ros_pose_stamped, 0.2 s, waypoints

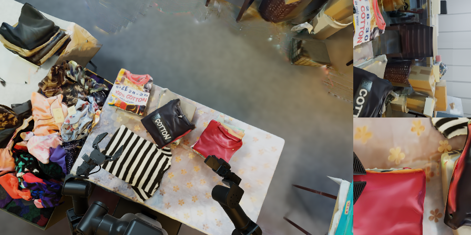R 471 -201 156, 12 32 -94, 97 -25 4, 9. L 378 339 236, 94 -25 -24, -25 -97 0, 108. Camera 464 17 1389, 13 5 -99, 40 -92 0
right_pose: {position: {x: 0.4709, y: -0.2011, z: 0.1559}, orientation: {x: -0.778, y: -0.604, z: -0.146, w: 0.091}}
right_gripper: {position: 0.0092}
left_pose: {position: {x: 0.3778, y: 0.3387, z: 0.2359}, orientation: {x: 0.781, y: -0.099, z: 0.611, w: 0.080}}
left_gripper: {position: 0.1078}

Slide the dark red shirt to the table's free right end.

right_pose: {position: {x: 0.4455, y: -0.2346, z: 0.1955}, orientation: {x: -0.757, y: -0.632, z: -0.125, w: 0.110}}
right_gripper: {position: 0.0002}
